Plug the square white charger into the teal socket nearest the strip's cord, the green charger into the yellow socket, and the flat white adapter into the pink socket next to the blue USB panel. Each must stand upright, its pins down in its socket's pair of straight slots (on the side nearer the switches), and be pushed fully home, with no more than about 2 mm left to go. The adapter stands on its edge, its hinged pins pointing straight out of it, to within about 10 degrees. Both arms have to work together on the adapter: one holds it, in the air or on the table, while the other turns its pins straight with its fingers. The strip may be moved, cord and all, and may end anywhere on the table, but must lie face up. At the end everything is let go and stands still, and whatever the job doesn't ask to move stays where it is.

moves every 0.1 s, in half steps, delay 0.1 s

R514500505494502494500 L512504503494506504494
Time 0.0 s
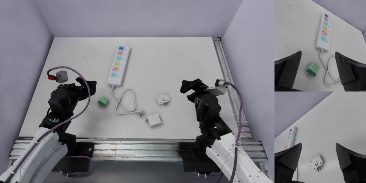C560 R562668353510517598583552482087 L437669362515526595586449501087

R527500513487504491500 L524508505488510509494
R565500525473508479500 L557516511475524519495
R592488537460508472500 L585510516469538528500
R612476540456504472500 L611506520466548536500
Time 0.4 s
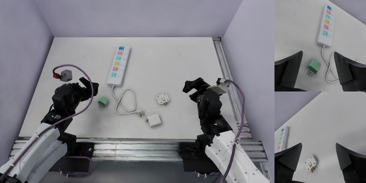C560 R572672355520529593584544468087 L443675363520540589589455500082

R612478536455498476500 L617512516464554542500
R581486522463490484500 L624518505464558544500
R551486513473486489500 L624524495462560546500
R514482507488482493500 L625520483464560546500
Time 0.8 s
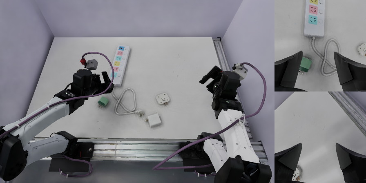C560 R591672359529550582584528453087 L463680366531564570595472483082

R498474508498484494500 L625524475464562548500
R494474508502488494500 L622530460465562550500
R496472508504492494500 L615532448465564552500
R501468510506494494500 L609532434465564552500
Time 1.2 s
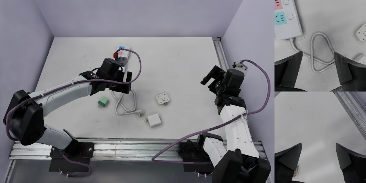C560 R590673359525553581586527456087 L482685364533580550591487461082

R503466512508496494500 L602532425465566554500
R503470512508498496500 L591530409465566554500
R502482508 L583530398463566556500
R500492504 L566530384463566558500
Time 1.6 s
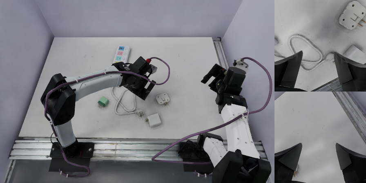C560 R590669360524551583587526459087 L505691354523594524573500432082

R500494502 L554528375465566560500
R502494502 L533526368465564560500
R502494502 L517522365467564560500
R502494502 L496512386473552552500
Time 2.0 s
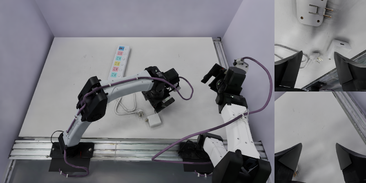C560 R590669360524551583587525459087 L518697340507599508551504414082

R500496502 L479502409476540543500
R500496502 L465492444484524533500
R500496502 L464482470489512523500
R500496502 L469482484493506514500
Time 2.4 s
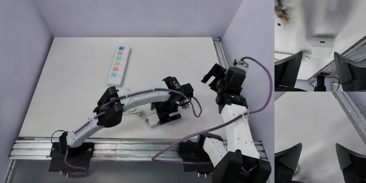C560 R590669360524551583587526459087 L520700328490600500533503406082

R502496502 L475484487495504510500
L483486489494504508500
L485488491494504506500
L487490491496504504500
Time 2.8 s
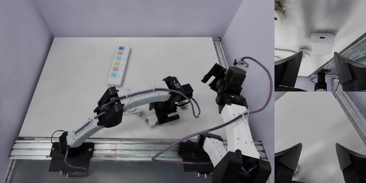C560 R590669360524550583587526459087 L518699327487599499532503405082

L492496492
L494498494
L496498494
L498500496
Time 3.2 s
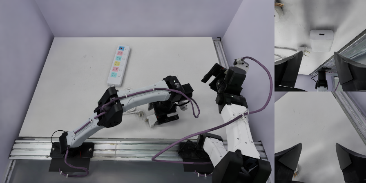C560 R590669360524550583587526459087 L517698326486599497531502405082

hold
hold
hold
L504496500
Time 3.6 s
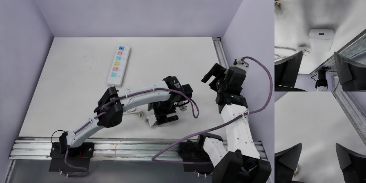C560 R590669360524550583587526459087 L517699326485599497531502405082

L504496500
L504496500
L506504496
L505510490502502498500
L505520490
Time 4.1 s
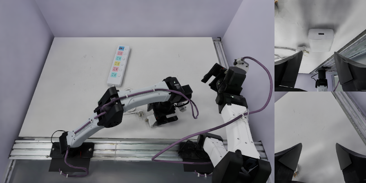C560 R590669360524550583587526459087 L516700325483598496530502405082

L508524494
L512522499504500494500
L514516505504500492500
L514508505504498492500
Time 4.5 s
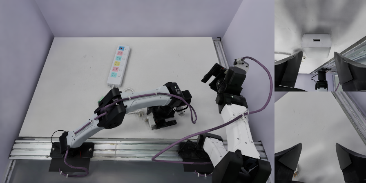C560 R590669360524550583587526459087 L515706323482598496529502404082

L512506505504498492500
L510506505504498492500
L508508504502498494500
L510506505502498494500
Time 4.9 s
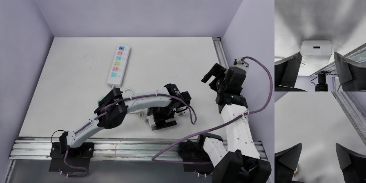C560 R590669360524550583587526459087 L516709324482598496529502404082

L512498505504498492500
L508496506504498494500
L506496504
L506496504
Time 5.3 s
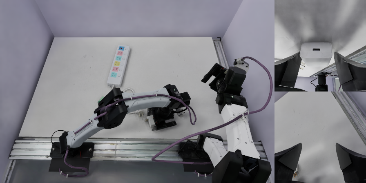C560 R590669360524550583587526459087 L516709324483599497529502404081

L506494504
L506494504
L506496504
L506496504
L506496504
L504496504
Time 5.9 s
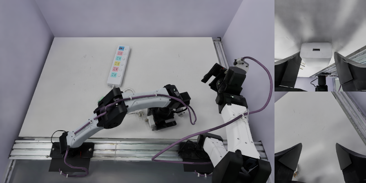C560 R590669360524550583587526459087 L516709324484599497529502404081

L502496502
L500496502
L498496500
L498496500
